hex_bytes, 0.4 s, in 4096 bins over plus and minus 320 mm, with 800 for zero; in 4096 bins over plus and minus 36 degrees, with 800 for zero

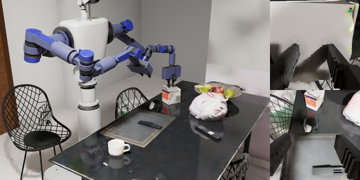R 69 577 1854, 40 70 59, 83 0 -56, 49. L 271 759 2176, -1 100 0, -87 0 -50, 29. Camera 891, 0 34 94, 100 0 0

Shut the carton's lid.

80080080080080080064F7FB7FE813800800800A12
